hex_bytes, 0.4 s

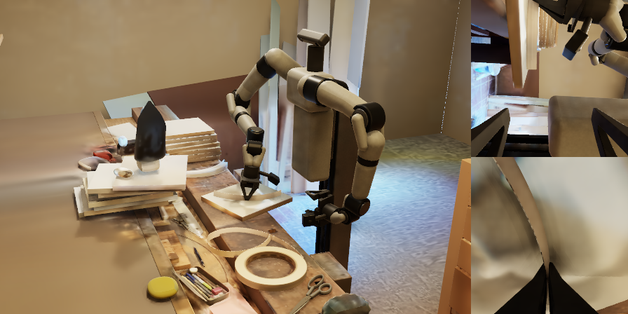R 44 819 1800, -13 99 2, -2 2 -100, 1. L 259 786 1689, -60 -1 80, -5 -100 -5, 74. Camera 913, 0 34 94, 100 0 0

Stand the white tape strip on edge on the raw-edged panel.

8038078117E37EB807B0C8008008008008008002E6
